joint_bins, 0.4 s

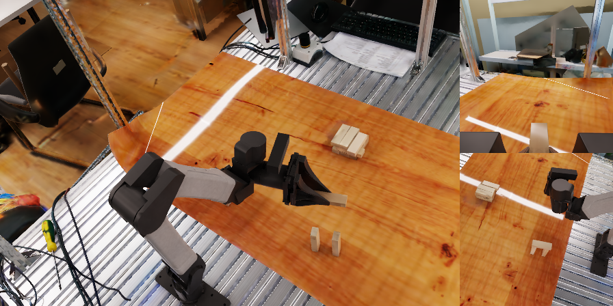R joints -5 85 32 39 64 13, 321 -176 136, 35 -93 -11, -94 -35 -1, 21. Camera -165 -516 1002, 41 53 -74, 63 -76 -19

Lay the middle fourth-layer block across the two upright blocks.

119 109 108 129 124 127 47
